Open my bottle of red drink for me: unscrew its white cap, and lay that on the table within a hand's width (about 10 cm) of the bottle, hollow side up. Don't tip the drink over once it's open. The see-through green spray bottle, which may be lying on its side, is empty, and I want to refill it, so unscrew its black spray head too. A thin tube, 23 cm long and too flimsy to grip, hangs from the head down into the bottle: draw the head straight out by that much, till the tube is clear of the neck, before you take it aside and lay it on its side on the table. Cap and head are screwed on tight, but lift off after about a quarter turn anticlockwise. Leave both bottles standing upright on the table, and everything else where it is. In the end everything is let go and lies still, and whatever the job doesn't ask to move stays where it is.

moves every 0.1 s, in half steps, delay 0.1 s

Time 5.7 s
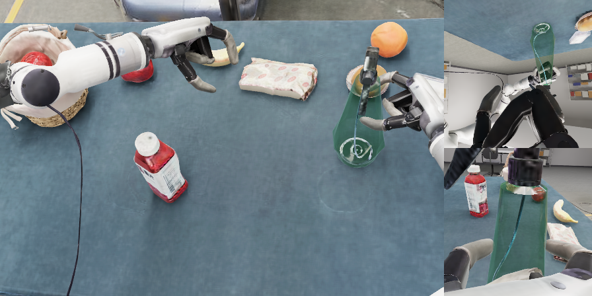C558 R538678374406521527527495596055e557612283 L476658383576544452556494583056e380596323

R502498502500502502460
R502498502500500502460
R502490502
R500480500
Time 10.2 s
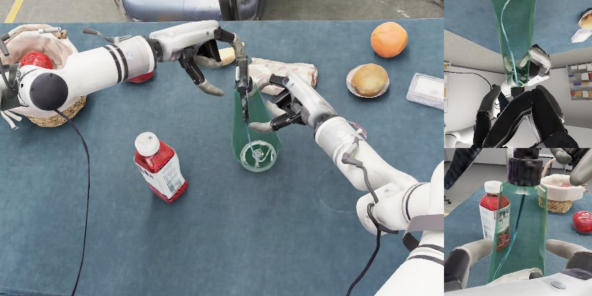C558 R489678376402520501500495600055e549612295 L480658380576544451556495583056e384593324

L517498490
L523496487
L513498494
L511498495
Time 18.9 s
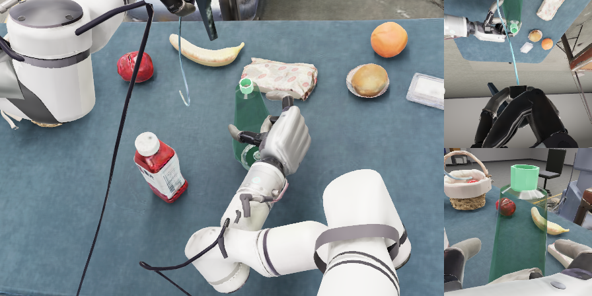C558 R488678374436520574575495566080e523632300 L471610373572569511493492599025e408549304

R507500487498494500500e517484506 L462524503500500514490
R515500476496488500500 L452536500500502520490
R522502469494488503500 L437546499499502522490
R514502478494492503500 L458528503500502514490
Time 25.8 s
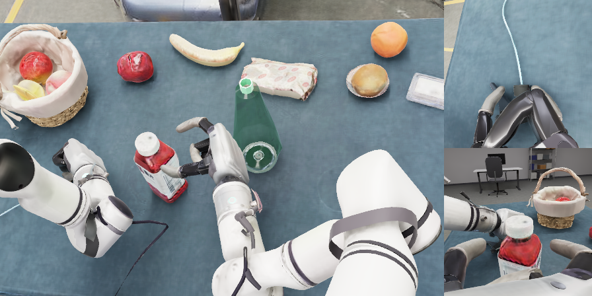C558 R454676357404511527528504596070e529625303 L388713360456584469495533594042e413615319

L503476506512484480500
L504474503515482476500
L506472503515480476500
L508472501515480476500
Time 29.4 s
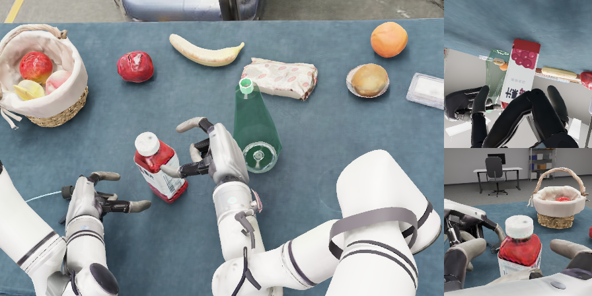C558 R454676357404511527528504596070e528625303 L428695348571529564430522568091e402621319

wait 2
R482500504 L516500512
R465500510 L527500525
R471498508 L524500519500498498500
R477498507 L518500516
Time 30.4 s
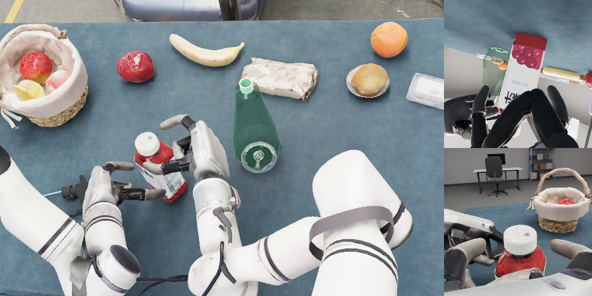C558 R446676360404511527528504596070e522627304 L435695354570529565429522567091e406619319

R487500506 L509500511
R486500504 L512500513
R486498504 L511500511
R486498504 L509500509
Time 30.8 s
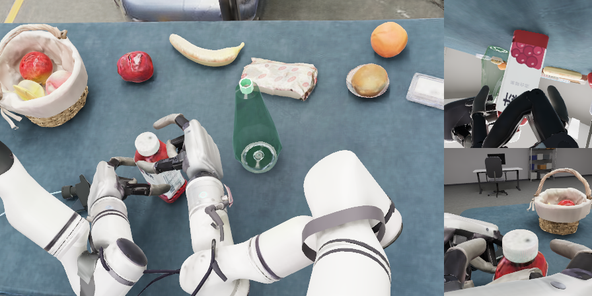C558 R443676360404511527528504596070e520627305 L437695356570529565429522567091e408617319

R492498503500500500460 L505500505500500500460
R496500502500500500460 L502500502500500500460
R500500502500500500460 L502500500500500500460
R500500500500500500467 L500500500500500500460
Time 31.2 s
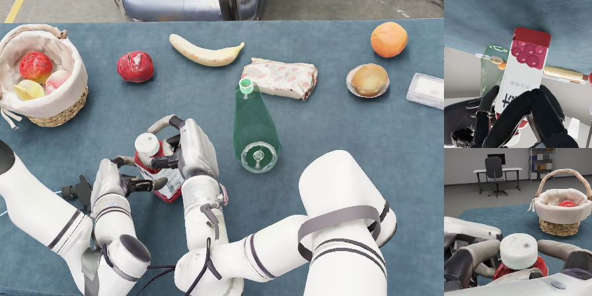C558 R442675361404511527528504596039e518627305 L438695357570529565429522567061e409617319

R500500500500500500467 L500500500500500500460
R500500500500500500467 L500500500500500500460
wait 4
R500500500500494500490 L498500500500508500490
R500500500500488500490 L498500502500518500490
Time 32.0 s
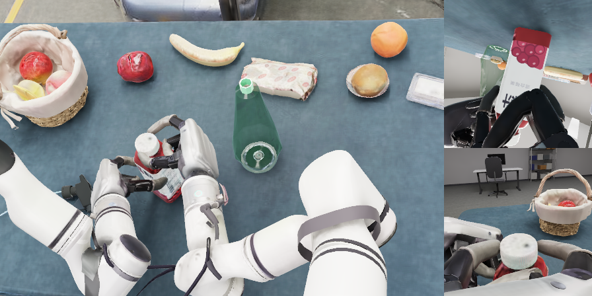C558 R442675361404511527528504596039e518627305 L438695357570529565429522567061e409617319

R500500500500480500490 L498500504500528500490
R502500500500476500490 L498500504500534500490
R500500500502474498490 L497500506500536500490
R500500500502474498490 L497500506500536500490
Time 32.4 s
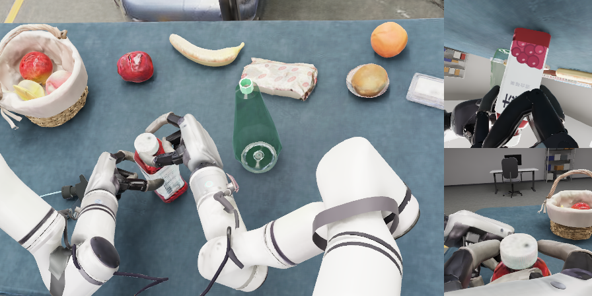C558 R442675361401510513514505599039e524622306 L437695358582529549444522580061e402613322

R500500500500472498490 L497500506500536500490
R502500500502472498490 L499500506500534500490
R502500500502474498490 L499500506500534500490
R500500498502474498490 L499500506500536500490
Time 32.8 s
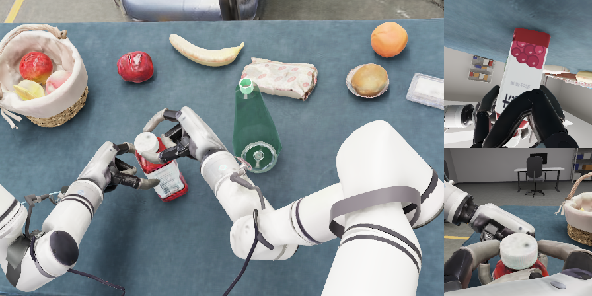C558 R442675361401510495495505600039e529616307 L437695359592529527466522591060e394606324

R500502498502472498490 L497500506500536500490
R500502498502472498490 L499500506500536500490
R500502498502474498490 L499500506500536500490
R500504498503474496490 L499500506500536500490e455480493
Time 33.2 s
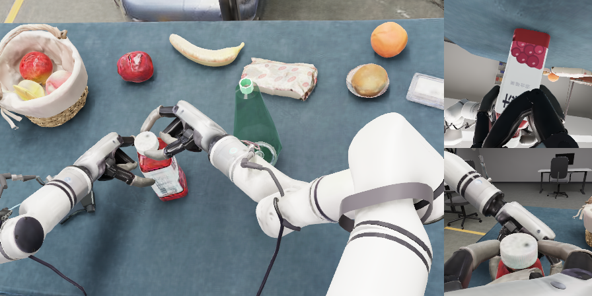C558 R442675361403509479480505598039e532613307 L437695360595529507487522597060e387601324

R500504496503474496490 L500500504500532500490e459484493
R500504496503476496490 L500500504500530500490
R500500496503484496490 L500500502500518500490
R496494497504494498490 L498500500500506500490
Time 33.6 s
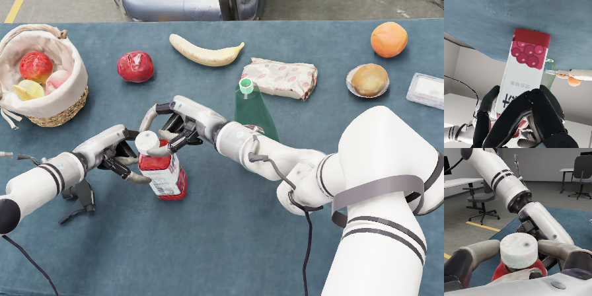C558 R442675362408509463463505593039e530611308 L437695361594529484510522597060e380598323

R498482496
R498474496
R498480496
R498484496
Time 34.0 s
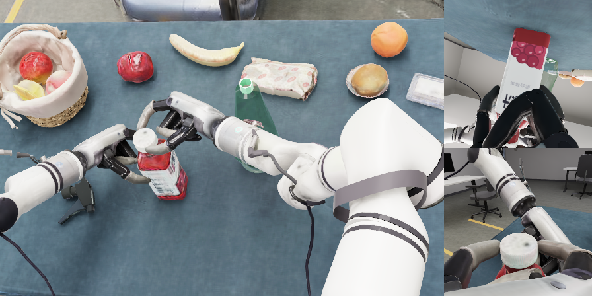C558 R442672361408511462462504592039e530608309 L436695361594529482512522597060e379598323

R498484500
R498482500
R500482500
R500482500
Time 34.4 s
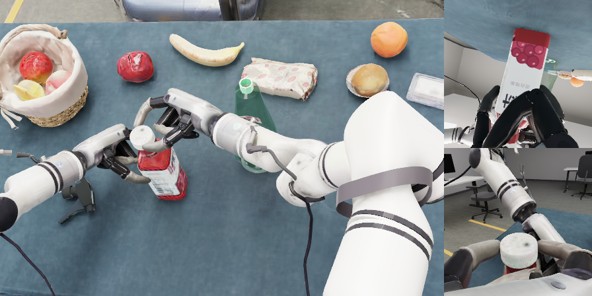C558 R442669361408510462462504592039e531605309 L436695361594529482512522597060e379598323

R500482500
R498490500
R498496500
hold
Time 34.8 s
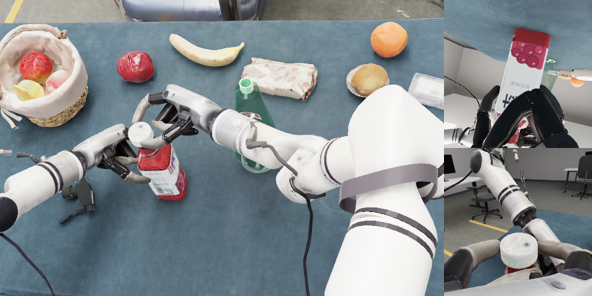C558 R442667361408511462462504592039e532603309 L436695361594529482512522597060e379598323

hold
hold
R500502496508496497490 L500500500500500500540
R501506494517494494490 L500500500500500500540
R505502489527492491490 L500500500500500500531
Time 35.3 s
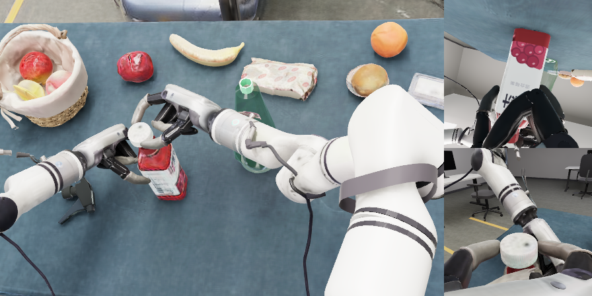C558 R441667361409514461460500592039e532603309 L436695361594529482511522597074e379598323

R508496485531492488490 L502500500500500500508
R508484481533492488490
R508474481533494490490
R508468481533494490490 L480492504
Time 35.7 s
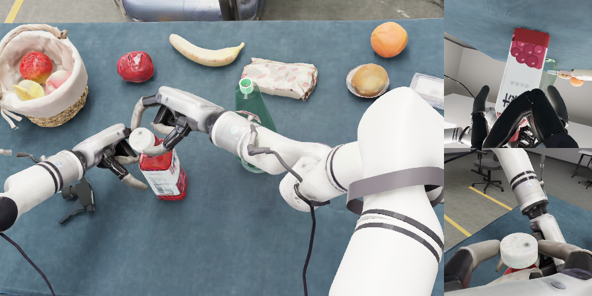C558 R443666357414532460454483587039e534603308 L436695361594529483511522597091e378597323

R510466479531492488490 L461482511498498500500
R508464481529494490490 L446470519
R508466483527496491490 L446462521498498500500
R506474485519496494490 L452464520
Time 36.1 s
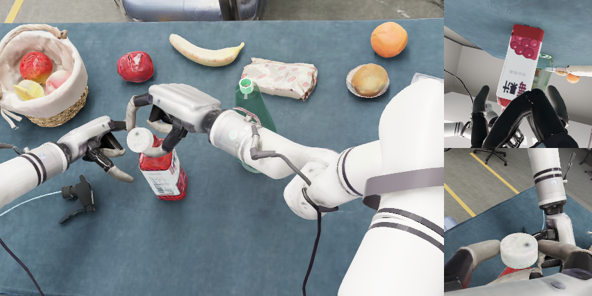C558 R444660353420548465447468579039e538599306 L429690364595528484510522597091e374592321

R506474485519496492490 L452462518
R508474485525496489490 L452458520
R506474485521496491490 L456462521
R508474485523496491490 L462470517502504502500
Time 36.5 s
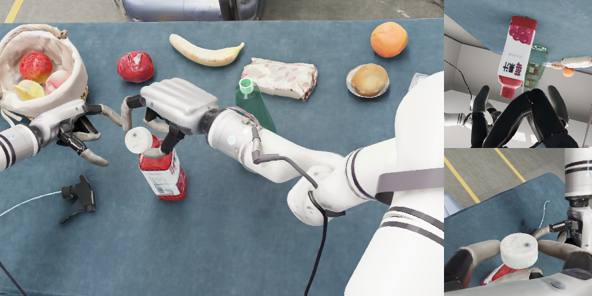C558 R445655350425559471442460571039e541594304 L420682369595527484509523597091e368584318

R508472481531494486490 L461474513502506504500
R508474479533494486490 L473486507
R508478479533494486490 L492496501
R508488479530494484490
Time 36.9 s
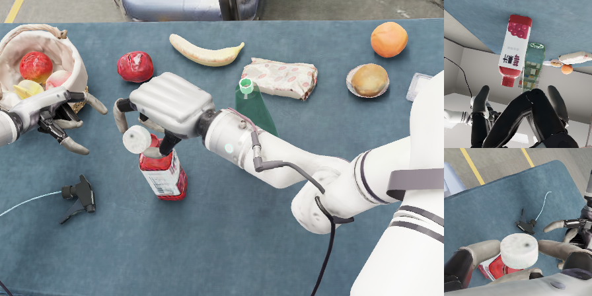C558 R446650347433572484434452558039e543590303 L414677372594529483511521597091e364580315

R508492481530494484490
R508498481532494482490
R506504483532496482490
R504512483530496484490e509516495
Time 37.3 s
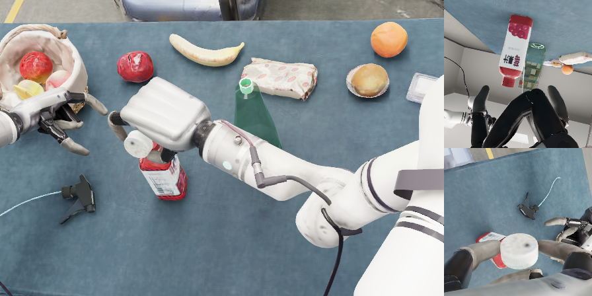C558 R448648343443582500425449543039e544589302 L414678371594529482511521597091e364580315

R504518485528494485490e507522495
R503528488528494483490
R501534490530494482490
R501544490530494482490
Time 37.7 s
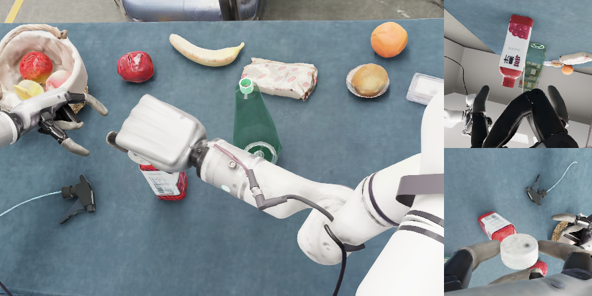C558 R448652341454587518417451527039e544593301 L414678371594529482512522597091e364580315

R501550494530494480490
R500558496528494481490
R500564496530494480490
R500572498530494480490
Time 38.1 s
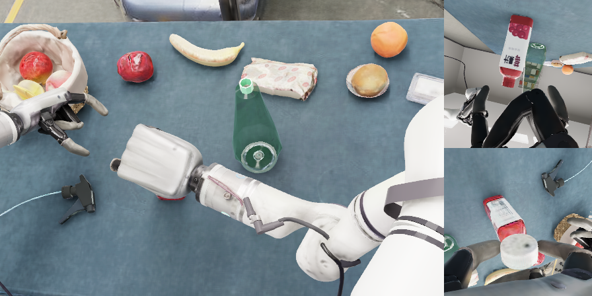C558 R448662340466586537410459513039e543601303 L414678371594529482512522597091e364580315

R498576498528494481490
R498546500515498488490
R498546498515496488490
R498560504522494483490
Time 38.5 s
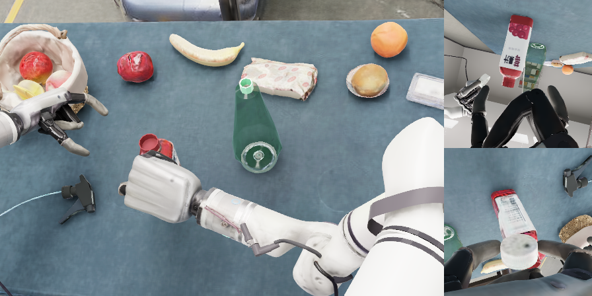C558 R448674341475582551405469503039e539611303 L414678371594529482512522597091e364580315

R500556498516496486490
R498554500517496488490
R496564502522494483490
R498556500516496486490
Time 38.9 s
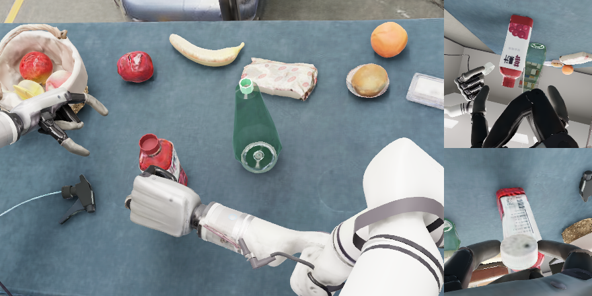C558 R447683341480577560403477497039e536618302 L414678371594529482512522597091e364580315

R498556500516494486490
R498566504524492481490
R498554502518494484490
R496546500514496486490
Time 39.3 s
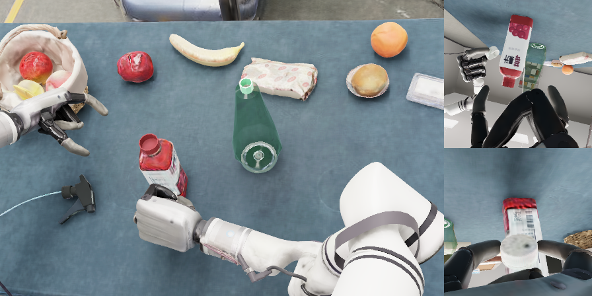C558 R447697342487569571401492490039e530627300 L414678371594529482512522597091e364580315

R498546504518494486490
R498548498516494486490
R500528500509496491490
R500522498509496493490
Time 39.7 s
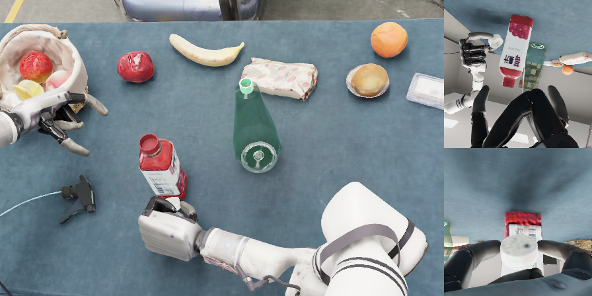C558 R446705343490561578401502486039e525633298 L414678371594529482512522597091e364580315

R500522500511496491490
R498522496511496491490
R500520500509496491490
R500520498507496491490
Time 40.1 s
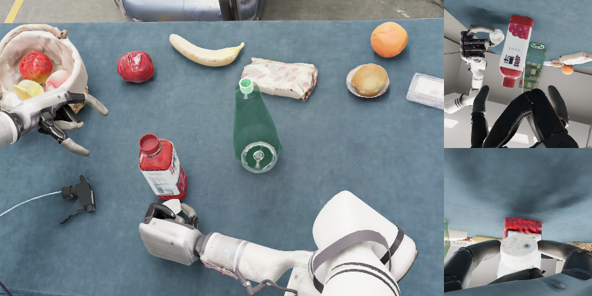C558 R446708344492556582402508484038e523636297 L414678371594529482512522597091e364580315

R500514498505496493490
R500512496507496493490
R500514498511494491490
R500514498509496491490
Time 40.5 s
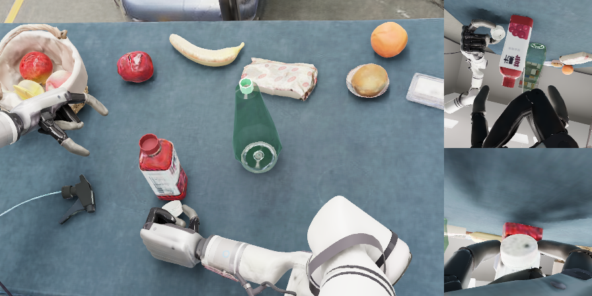C558 R446711344493552585403514483038e522637297 L414678371594529482512522597091e364580315

R500508498503498496490
hold
hold
hold
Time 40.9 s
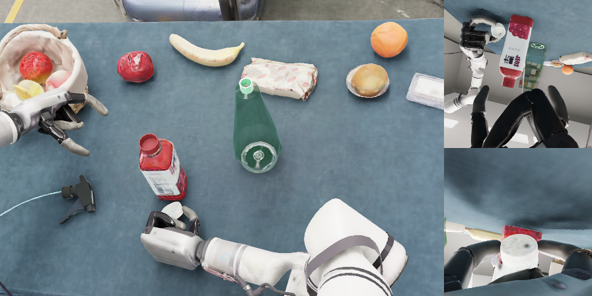C558 R446713344493550587403519482038e521638296 L414678371594529482512522597091e364580315

hold
R500500498500500500530
R500500498500500500530
R500500500500500500523
R500500500500500500506
hold
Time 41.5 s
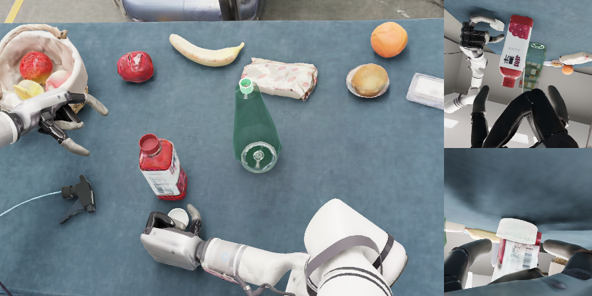C558 R446713344493550587404519482056e521638296 L414678371594529482512522597091e364580315

hold
hold
R501484490500500504500
R502468482503500506500
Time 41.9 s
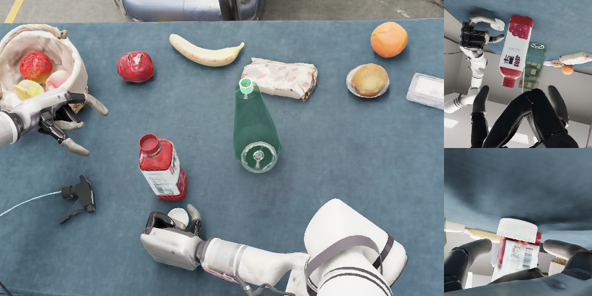C558 R446712343493549587403518481056e522637296 L414678371594529482512522597091e364580315

R502446470501502510500
R503434461499504512500
R501430456495504511500
R501432458495506505500
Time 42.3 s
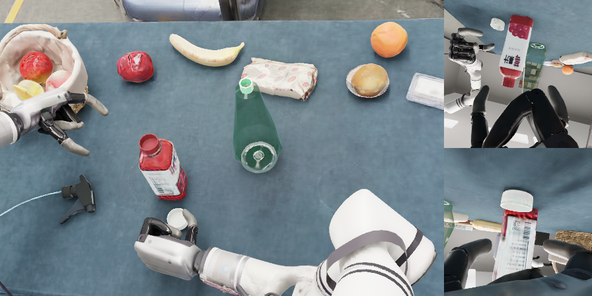C558 R446703337490547588403514482057e528634296 L414678371594529482512522597091e364580315

R502446468494506499500
R503458473491506495500
R503478488494504497500
R500492496
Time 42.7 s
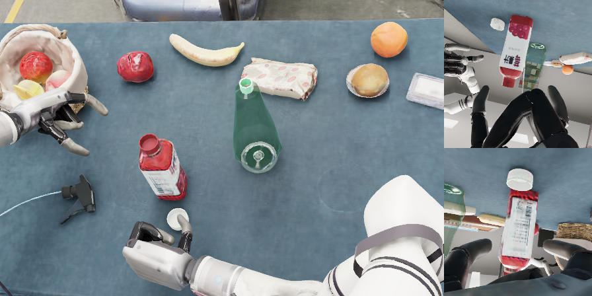C558 R446691330494550586402514485057e536628296 L414678371594529482512522597091e364580315

R502502504
hold
hold
hold
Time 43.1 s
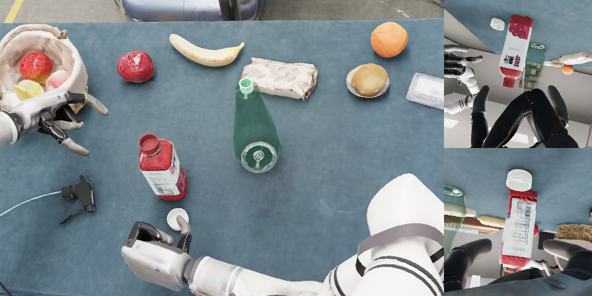C558 R446691329494551586402513486057e537627296 L414678371594529482512522597091e364580315

hold
hold
hold
hold
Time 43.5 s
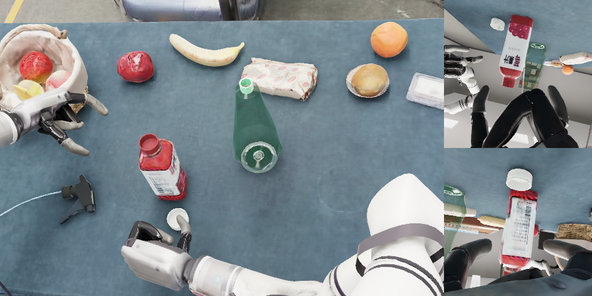C558 R446691329494551586402513486057e537627296 L414678371594529482512522597091e364580315

hold
hold
hold
hold
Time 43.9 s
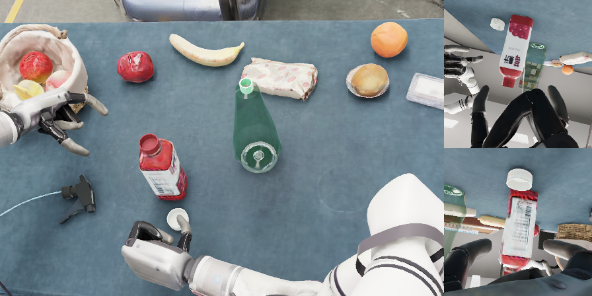C558 R446691330494551586402513486057e537627296 L414678371594529482512522597091e364580315

hold
hold
hold
hold
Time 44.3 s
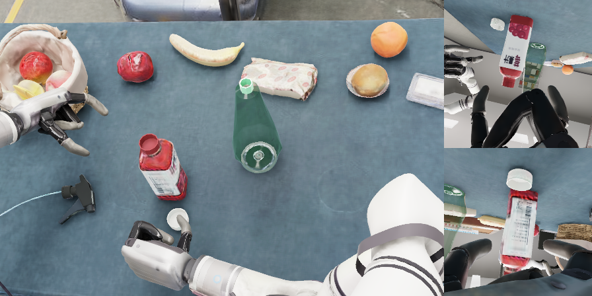C558 R446691330494551586402513486057e537627296 L414678371594529482512522597092e364580315

done
